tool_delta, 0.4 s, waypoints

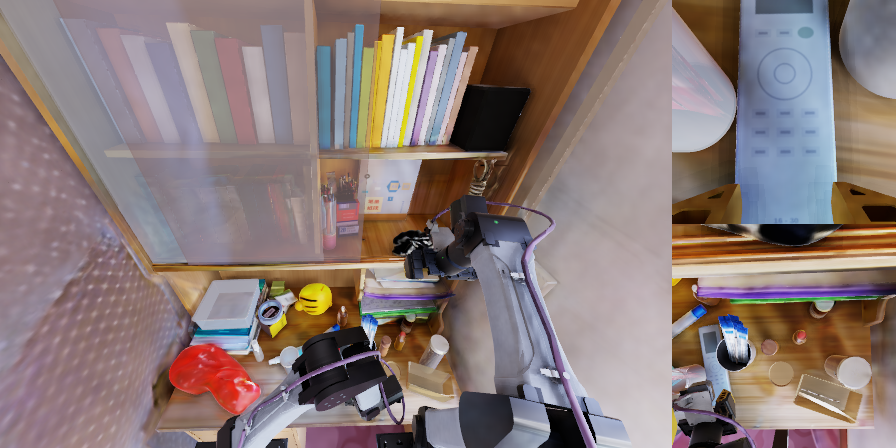R 253 412 385, -3 88 47, 100 2 3, 93. L 75 848 295, -12 80 58, 98 1 19, 33. Camera 896, 1 57 82, 100 -2 0

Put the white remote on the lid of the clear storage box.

R500500500 L499496500501499501544
